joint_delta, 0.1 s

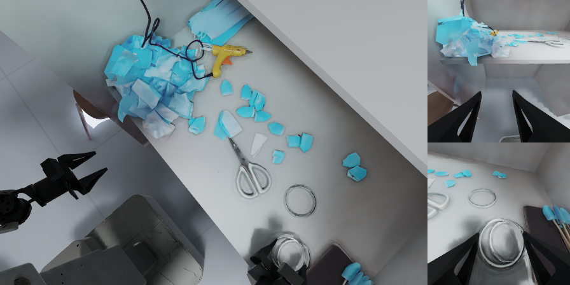R joints 27 -9 -1 116 0 -29 1, 463 -260 29, 87 0 -50, 8 -99 14, 81. L joints -56 34 -10 -122 19 -12 -22, 254 252 19, 94 -7 -33, -7 -100 0, 57. Torso joints -310. Base. Camera 415 -44 651, 17 18 -97, 73 -68 0

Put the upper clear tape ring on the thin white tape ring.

R498499500499491536513496 L500500500500500500500501 B500500500
